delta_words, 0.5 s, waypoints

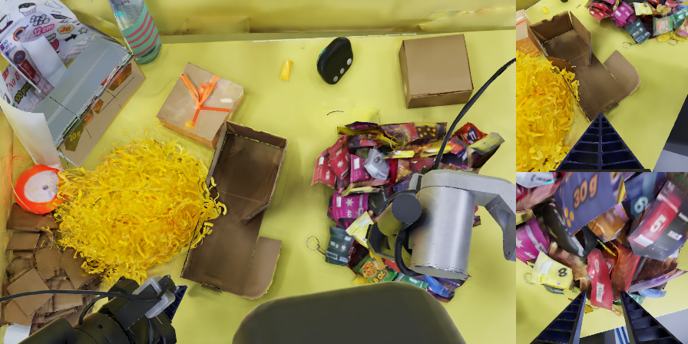R 224 1056 83, 1 100 0, 96 -1 -29, 46. L -117 1023 29, 57 67 48, 64 0 -76, 0. Camera 1122, 0 98 20, 100 0 0

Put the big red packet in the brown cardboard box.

R left 2 tipaway 0 close 31 L right 1 up 1 tipaway 0
